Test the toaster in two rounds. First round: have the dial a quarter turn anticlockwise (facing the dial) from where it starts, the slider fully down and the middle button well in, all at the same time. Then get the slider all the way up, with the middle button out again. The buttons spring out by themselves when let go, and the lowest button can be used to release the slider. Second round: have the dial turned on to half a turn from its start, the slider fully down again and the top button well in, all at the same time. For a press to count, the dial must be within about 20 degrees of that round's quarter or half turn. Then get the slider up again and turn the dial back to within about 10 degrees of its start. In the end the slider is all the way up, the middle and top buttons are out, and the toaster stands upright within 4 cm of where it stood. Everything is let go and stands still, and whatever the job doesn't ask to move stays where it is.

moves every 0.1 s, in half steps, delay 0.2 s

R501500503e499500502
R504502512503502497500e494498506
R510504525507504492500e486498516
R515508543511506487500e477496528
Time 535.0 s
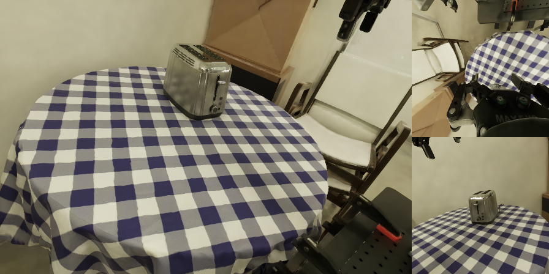C534 R583521383518597515424524439088e618419269

R520512564517508481500e467496541
R520516581522508478500e457496557
R518522595525508477500e452498572
R512530606527506478500e450500584
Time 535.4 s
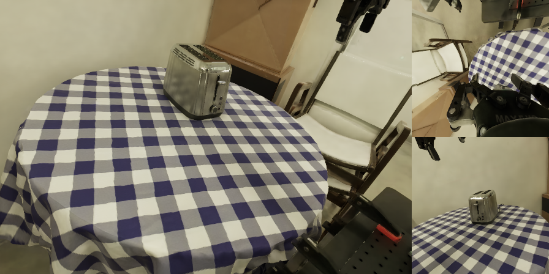C534 R586523387524595520425531442088e616419271

R505538614529506478500e449504597
R495548619529502483500e451510610
R482562619528500486500e457518618
R470576617528496493500e462524627
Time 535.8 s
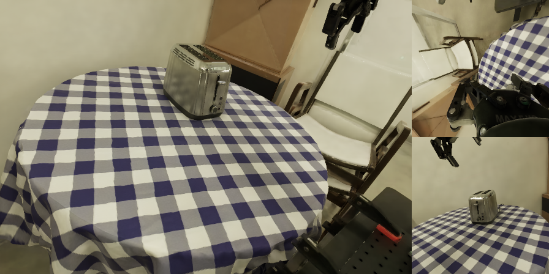C534 R588527400535588531428547449088e610419281

R459590613525492500500e470534634
R444604606525490509500e482542638
R434614593519488517500e494550640
R423624581517488525500e508560641
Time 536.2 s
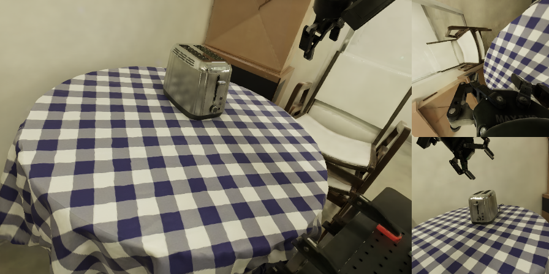C534 R584537414538581544432557454088e605422297

R413630567512486534500e520568636
R404630551509488541500e532576632
R398628537504488548500e543582625
R397620521501490553500e552588618
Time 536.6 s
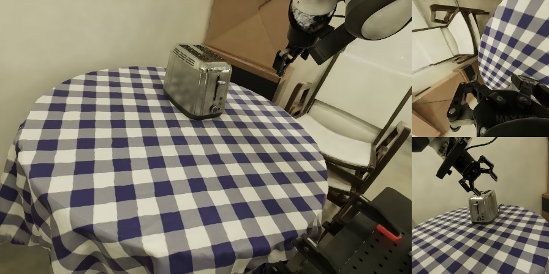C534 R574556423526581553430554453088e605429315

R397608511497492558500e562592608
R400594501492494561500e568596598
R404578496489496562500e573596587
R412562493489498562500e576598575
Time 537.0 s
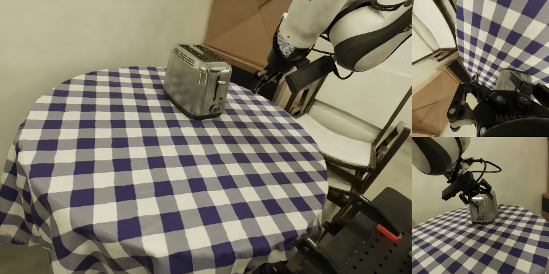C534 R560573423503584554422536448088e612440331

R419548491488500559500e577596565
R427536490487500557500e575594553
R437524493488502553500e572590544
R447514494487502549500e567584534
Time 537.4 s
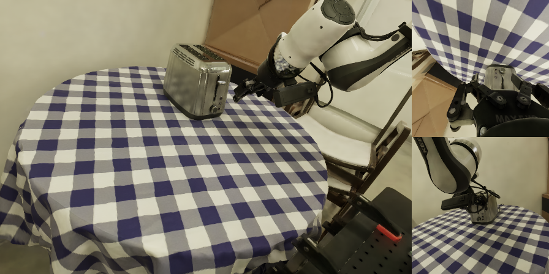C534 R548583420478584549417509445088e621452341

R456506498489502545500e560576527
R465500498491502539500e552566520
R474496502493502532500e544556513
R480494504493502525500e535544510
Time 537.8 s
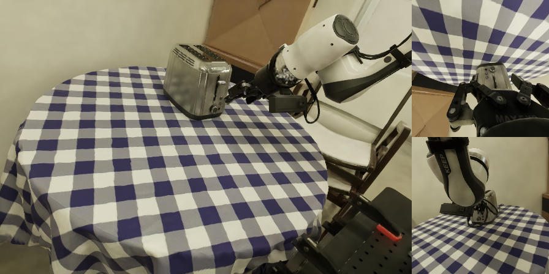C534 R541586417459580544417487446088e630463346

R483492505496502518500e523530506
R490492505498502512500e513518505
R492490506499500508500
R494490504
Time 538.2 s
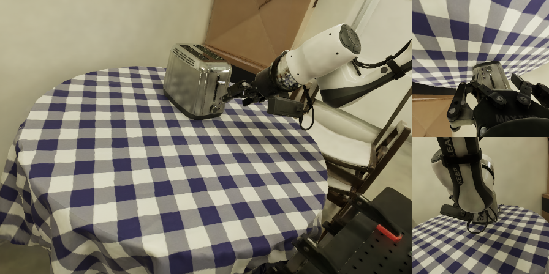C534 R539587417452577542418477447088e635469347

R496490505
R499492504
R501496503
hold
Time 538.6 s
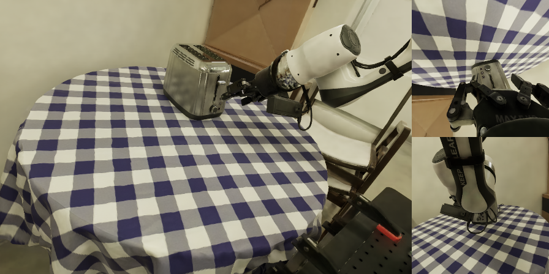C534 R538586417450576542419475447088e635470347

hold
hold
hold
hold
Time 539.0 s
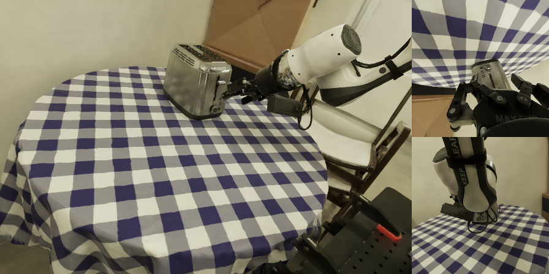C534 R538585418449575542419474447088e636470347

R497516516495502507478
R495532532491502514478
R486554542483504524463
R477576543476504532473
R462584537472506537483
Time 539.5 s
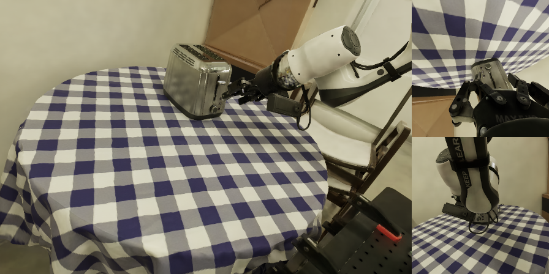C534 R538586420447574540420470448070e636473349

R448584535472506539493
R447568530479504531500
R450552529486504523500
R461532527491502514500
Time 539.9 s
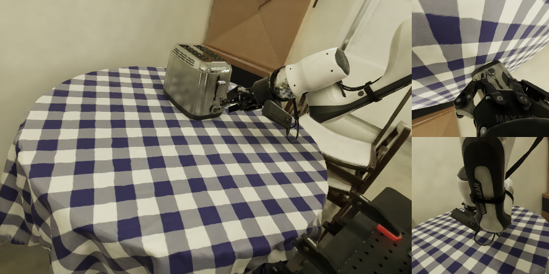C534 R535596423435569532425451455048e635489353

R473516522495502507500
R485506520
R490500516
R494500511
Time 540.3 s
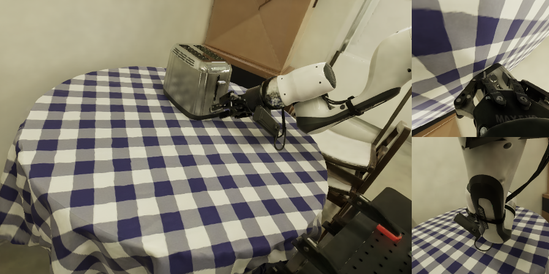C534 R530601425430565529429443458048e631500355

R495502507
R496504505
R497504503
R497504503501500498460
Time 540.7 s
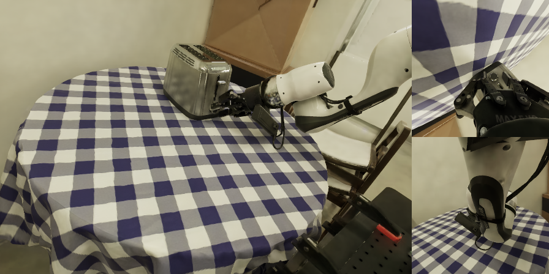C534 R530601426430565530429442459048e630500355

R499504502503500499460
R502504501503498499460
R504504501503498499464
R506504500503498497474
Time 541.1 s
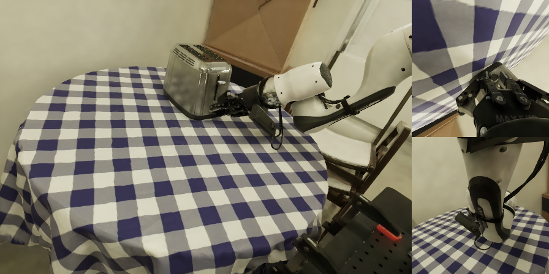C534 R529602427430565530429442460031e628501356

R505504498504498495475
R507504498508498488475
R508504496512498483475
R510504497517496474490
R510506495522496467490
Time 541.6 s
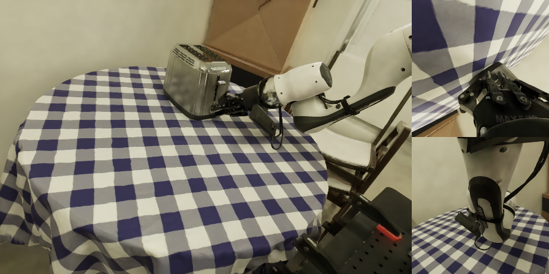C534 R529602427430565530429443459025e628500356

R512506496528494461490
R513506494532494456490
R515504495534494450490
R515504495537492447490
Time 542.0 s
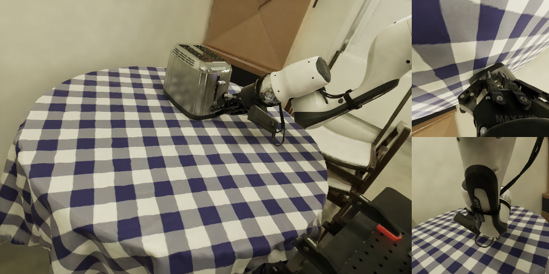C534 R529602427437570534424454454025e628495355

R515504495538492445490
R515504495538492445490
R513504494538492445490
R513502494538492445490
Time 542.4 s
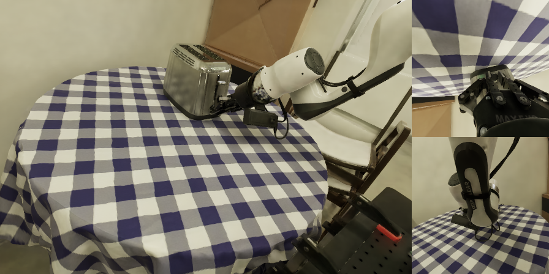C534 R530602427452576543418478447025e625485355

R513502494538492445490
R513502494538492445490
R513502494535492447490
R511502493535494447490
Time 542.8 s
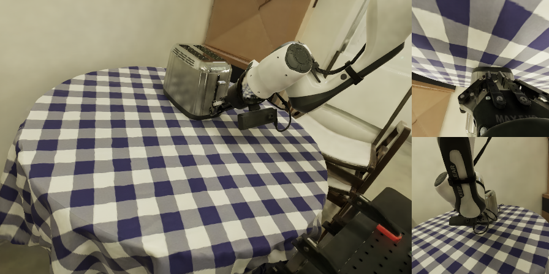C534 R530602428469578555418507443025e616475353

R511502493535494449490
R511502493535494449490
R511502493532494450490
R511502493532494450490
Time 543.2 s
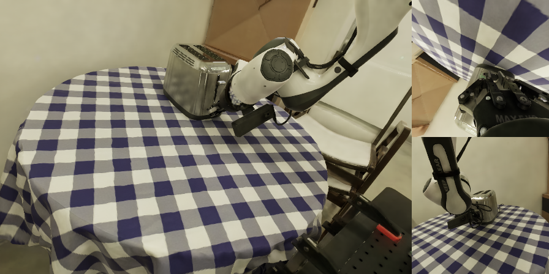C534 R531602428485573567425536444025e606469351

R509502493532494452490
R506502494529494453490
R506502494525494458490
R504502495524496462490
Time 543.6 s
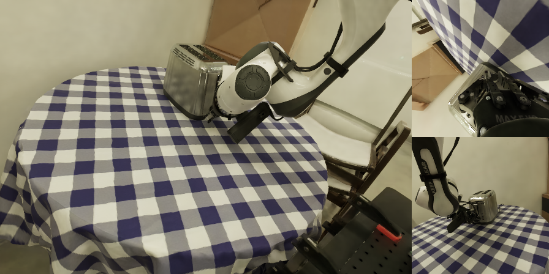C534 R531602428499563578438561450025e596468350

R504502495520496467490
R501502496516496472490
R501504496512498479490
R499504497508498484490
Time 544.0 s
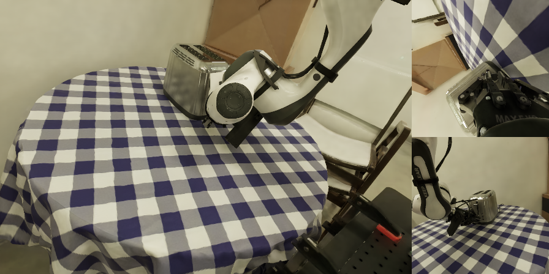C534 R532602428507553585450575457025e588469348

R499500497506498487524
R499498496503498491524
R505496485503500492524
R512494472503500492516
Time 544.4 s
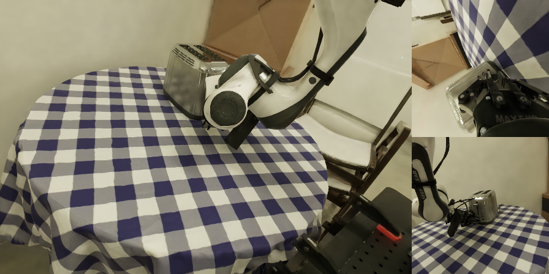C534 R532601429509549587455580460028e586470348

R522482450498500499507
R529468428492500504500
R531418430485502520500
R529374440476504532500
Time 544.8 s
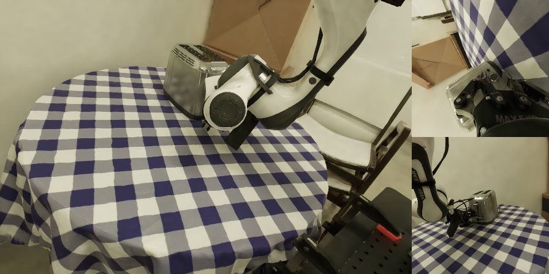C534 R532601427509549587455580460048e587468347

R527340465472504539460
R527322482472504539460
R528368480481502525460
R524424472490500511464
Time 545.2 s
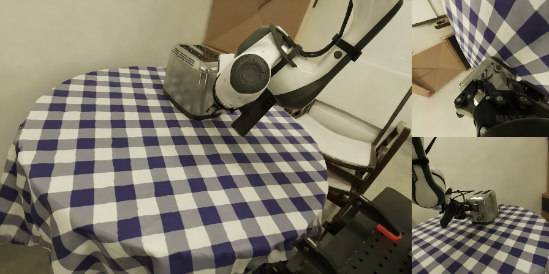C534 R532587424503560580442566452041e594456343

R518478462496498501474
R509510461496498499484
R507516467496498499493
R509508480
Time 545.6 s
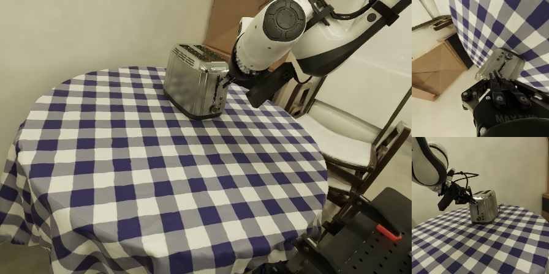C534 R534572424497564577436558450003e601444335

R510500495
R507494505
R504492508
R498492506
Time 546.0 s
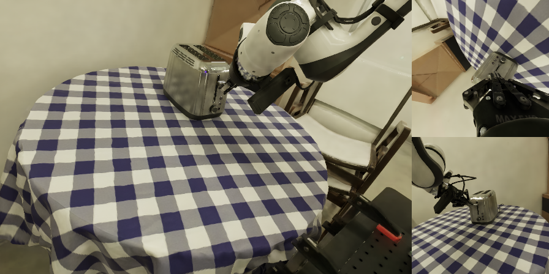C534 R535575420497566575436557448000e602444335

R497494503
R497496503
R499496502
hold
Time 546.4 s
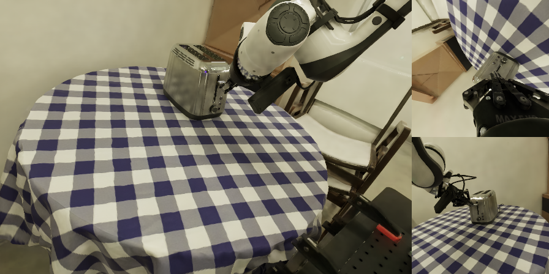C534 R535574420498565576436557449000e602444335

hold
hold
hold
hold
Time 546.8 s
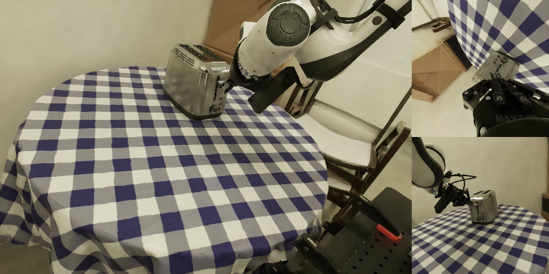C534 R535574421497565576436558449000e602444335

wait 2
R504482512493502508500
R507462523487504519500
R496456535479504531500
R485458543472506539500
R472476543468508542500
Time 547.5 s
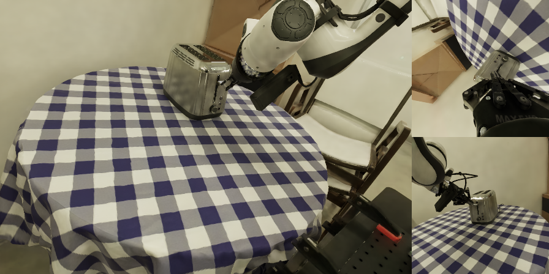C534 R536571422495566575434554448000e604443334

R463494540467508546500
R461516533472506539500
R462534529476504534500
R467550522481502525500
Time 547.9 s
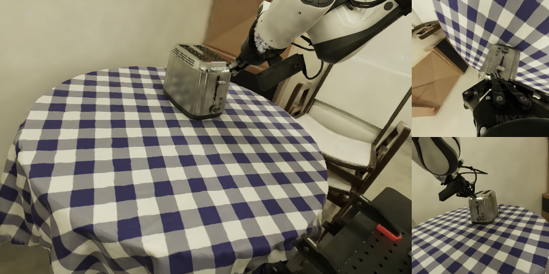C534 R535566427484573566424534445000e609443334

R469556517485502518500
R471562515491500514500
R472566514494500511500
R476572515497500509500
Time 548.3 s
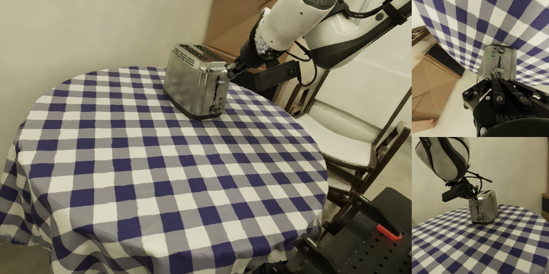C534 R534571428479576561421524444000e612448339

R481576517497502508500
R481574517498502506500
R481574517498502506500
R481566517498502506500
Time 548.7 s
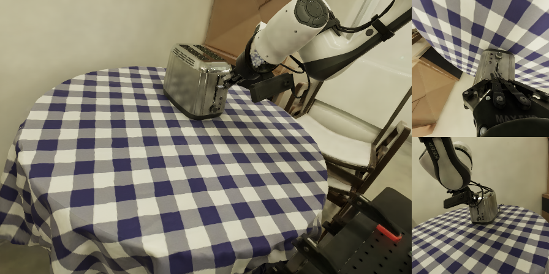C534 R533579428477577560421522443000e613454343

R481560517498502506500
R481552517498502506500
R481548517498502506500
R481548517
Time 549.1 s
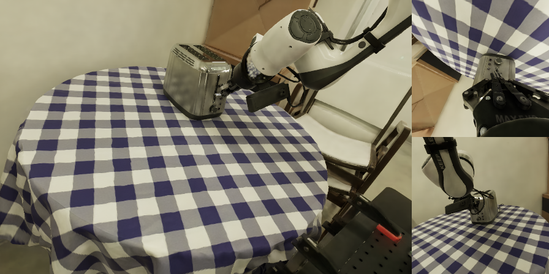C534 R533586427477577560421521443000e613459346

R481546517
R481546517
R481546517
R481546517
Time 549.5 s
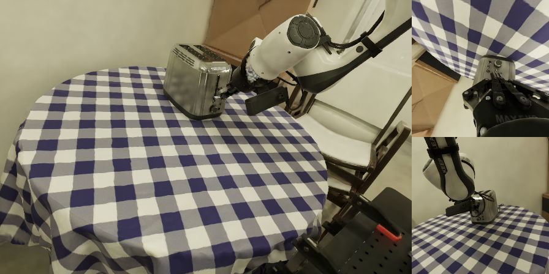C534 R533588427477577560421521442000e613460347

R481544517
R481544517
R481542517
R481530517
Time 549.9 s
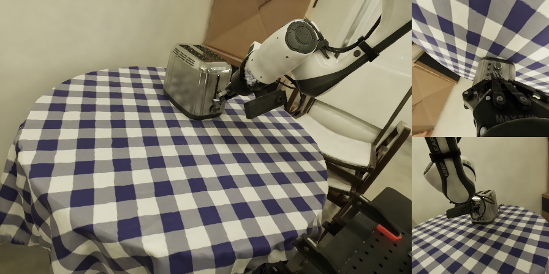C534 R533591427477577560421521442000e614462348

R500500500500500500500
R500500500
hold
hold
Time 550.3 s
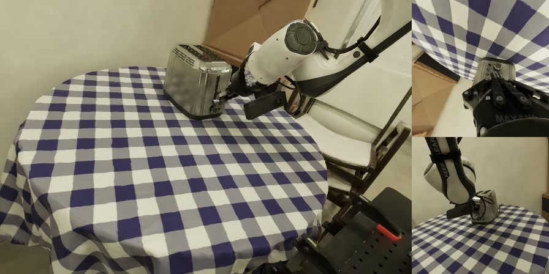C534 R533591427477577560421521442000e614463348

R500506500
R500506500
R500506500
R500506500
R500506500
R500506500
R497504501
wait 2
R492486506495502509500
R483470511490504518500
R495458502481506529500
R506450494477506536500
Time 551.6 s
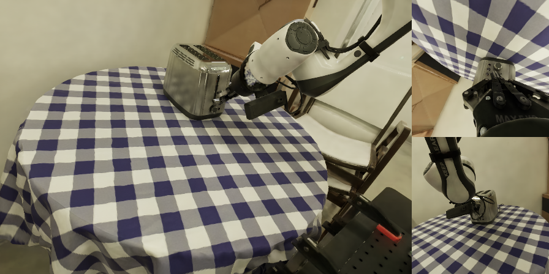C534 R533590427476577559421520442000e614462348

R529464495473506541500
R544480501473506541500
R536514506474506539500
R520540509477504536500
